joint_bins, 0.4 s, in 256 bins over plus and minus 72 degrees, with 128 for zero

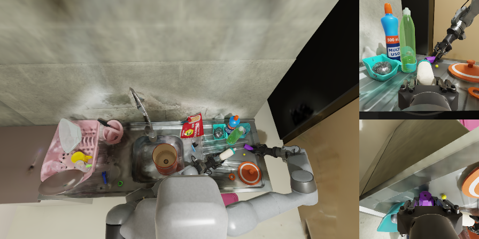R joints 26 15 -112 48 -102 -29 63, 432 -549 140, 40 59 -71, -83 56 0, 33. L joints 44 -86 36 -83 -14 13 -3, 375 -338 158, 46 -86 -24, -88 -47 0, 48. Camera 31 -9 1378, 47 -3 -88, -4 -100 1

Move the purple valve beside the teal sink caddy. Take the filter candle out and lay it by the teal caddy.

127 128 129 128 128 128 128 59 127 128 130 130 126 126 127 105
